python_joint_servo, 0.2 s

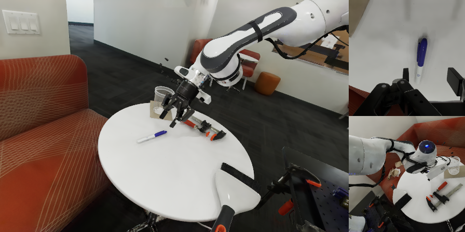R joints -51 58 36 -100 1 149 -98, 650 -119 66, 19 45 -87, -92 39 0, 58. Camera 489 410 424, 22 -83 -51, -89 -39 25
arm.servo_j([-0.883, 1.014, 0.621, -1.742, 0.013, 2.600, -1.706])
arm.gripper.move(0.058)

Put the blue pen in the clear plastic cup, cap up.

arm.servo_j([-0.858, 1.080, 0.600, -1.693, 0.007, 2.614, -1.730])
